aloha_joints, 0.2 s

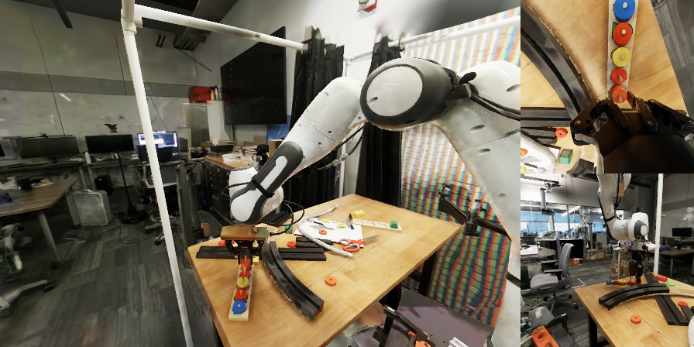R joints 4 33 6 -109 -6 142 59, 627 107 46, 0 0 -100, 71 71 0, 36. Camera 128 480 524, 72 -65 -24, -68 -73 -3
[0.070, 0.569, 0.104, -1.896, -0.104, 2.482, 1.026, 0.44]

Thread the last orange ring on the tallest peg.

[0.072, 0.567, 0.102, -1.901, -0.103, 2.486, 1.035, 0.70]
